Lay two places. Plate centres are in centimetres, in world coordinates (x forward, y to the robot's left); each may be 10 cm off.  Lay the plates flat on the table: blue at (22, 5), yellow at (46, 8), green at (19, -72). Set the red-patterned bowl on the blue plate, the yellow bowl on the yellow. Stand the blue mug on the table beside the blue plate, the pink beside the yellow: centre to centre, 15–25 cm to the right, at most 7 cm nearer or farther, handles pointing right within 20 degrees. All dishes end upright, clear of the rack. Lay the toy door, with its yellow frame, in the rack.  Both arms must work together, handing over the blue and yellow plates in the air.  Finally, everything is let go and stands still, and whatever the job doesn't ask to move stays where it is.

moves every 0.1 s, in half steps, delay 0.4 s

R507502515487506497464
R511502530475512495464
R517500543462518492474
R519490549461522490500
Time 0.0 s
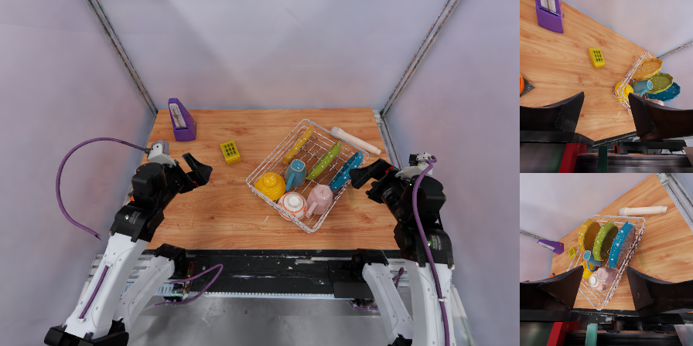C561 R572649331497540592583551480091 L449656342522539589589454498091

R524486545464526488500
R526486538466528487500
R525488534465530485500
R525490534463530486500
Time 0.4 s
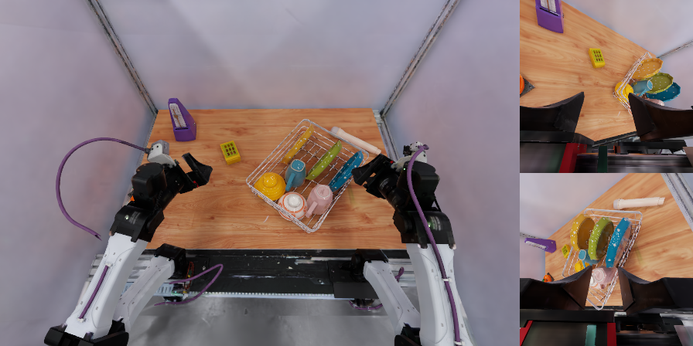C561 R572651336501554584584545470056 L449656342522539589589454498091

R527492532463532486500
R527492530465530485500
R521492513474524487500
R515500503481518490500
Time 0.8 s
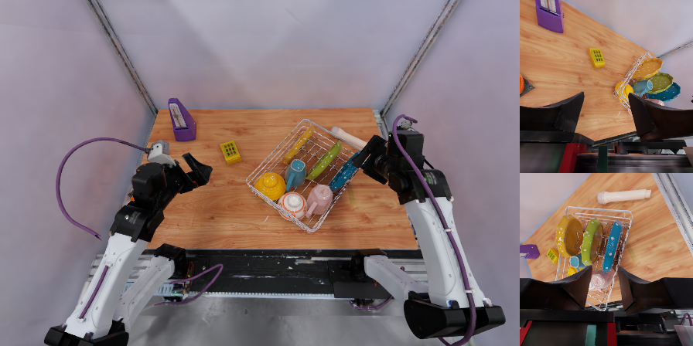C561 R574652345513570570583532453056 L449656342522539589589454498091

R513506494488514492500
R512506498494512492500
R508504506498510494500
R506500511498508494500
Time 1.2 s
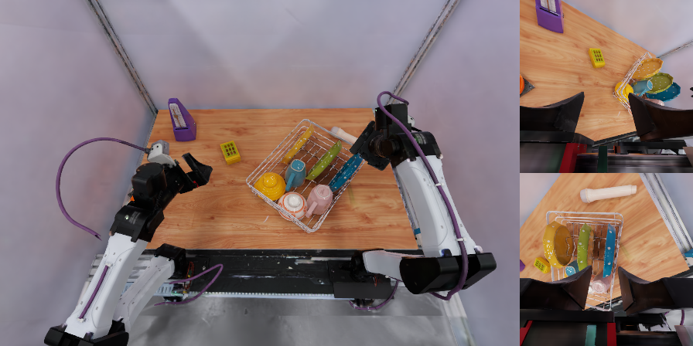C561 R576653353524581553578517439056 L449656342522539589589454499091

R506502511499506496500
R505502512498506494500
R505500512499506496500
R505494509502506496500
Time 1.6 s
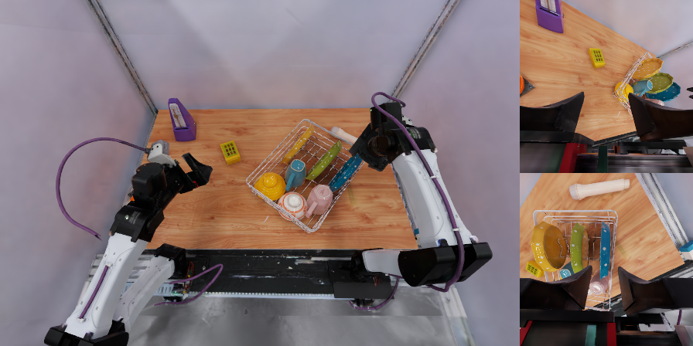C561 R577655353528583549576512436056 L449656342522539589589454499091

R504490507503506497500
R504484505505504496500
R504484505505504496500
R504484505505504496500
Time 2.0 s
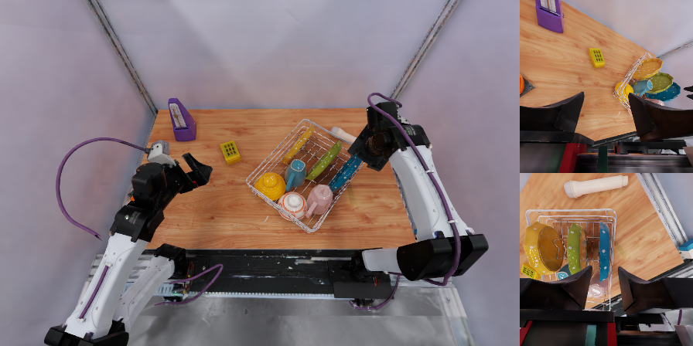C561 R577658354529584546575509435056 L449656342522539589589454499091

R504484505505504496500
R504484505505504496500
R503488503
R502494499
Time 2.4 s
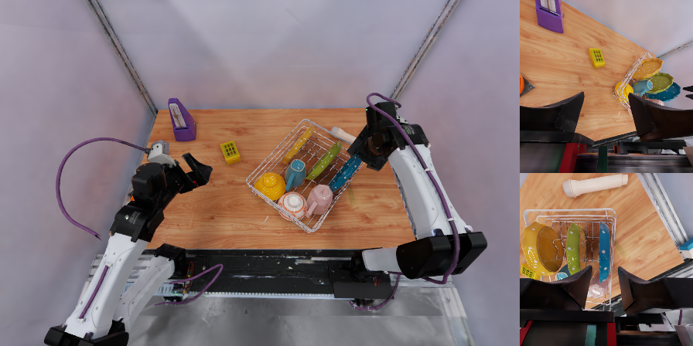C561 R577659354529584545575509434056 L449656342522539589589454499091

hold
hold
hold
hold
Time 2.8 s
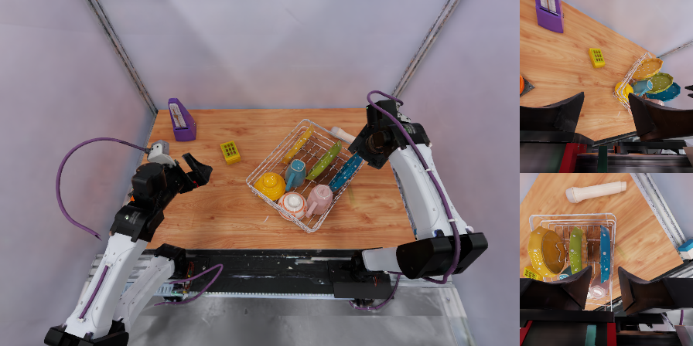C561 R578656355531583547574510434056 L449656342522539589589454499091

hold
hold
R500530503499500498500
R500554503496502498500
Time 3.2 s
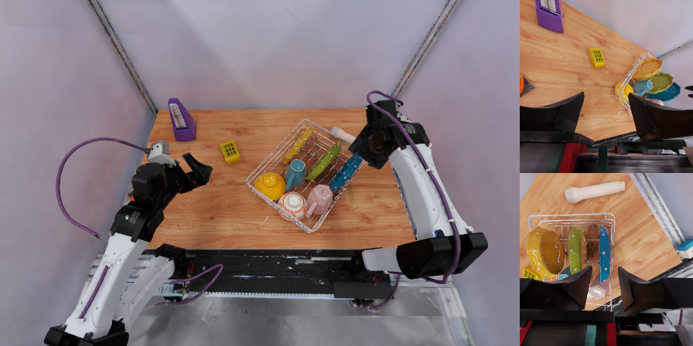C561 R578657355532583546574509433056 L449656342522539589589454499091

R503572503
R503562503
R505548512
R505536519507502499500
R505538519507502499500
R506536516504502499500
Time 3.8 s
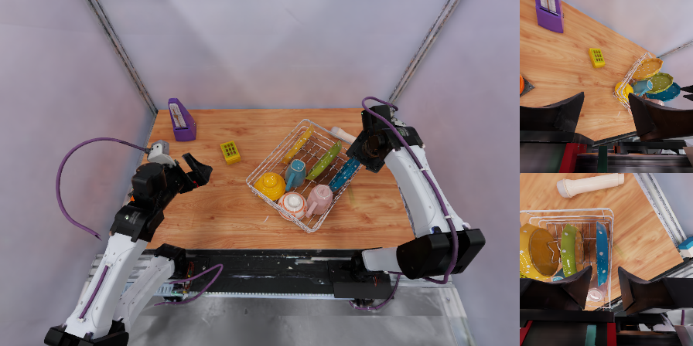C561 R578665354533585542574505433056 L449656342522539589589454499091

R506530516507502499500
R506528516507502499500
R506530516506502501500
R506528516
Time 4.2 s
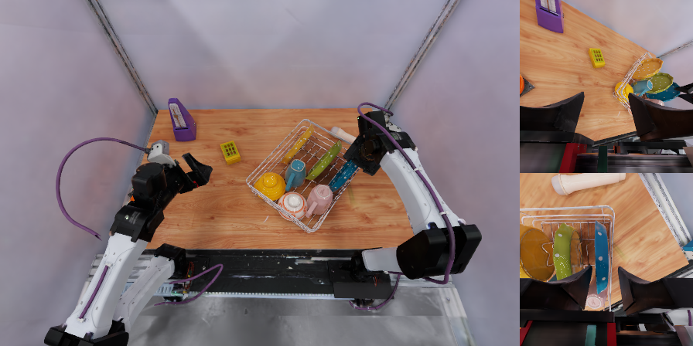C561 R578668356533584543574506433056 L449656342522539589589454499091

R507526518506502501500
R507524512
R508522506
R508518504
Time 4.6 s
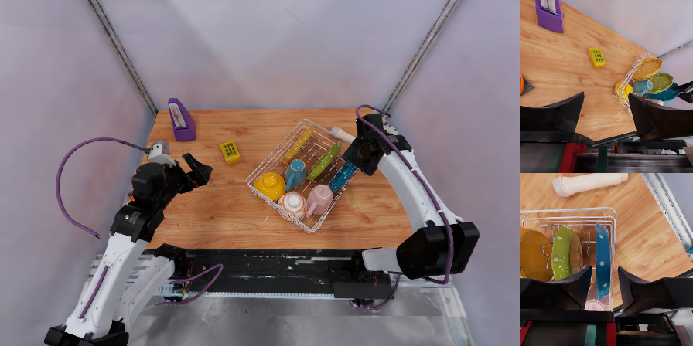C561 R578671358533583545574508433056 L449656342522539589589454499091

R507518502
R507518499
R506516498
R506508501
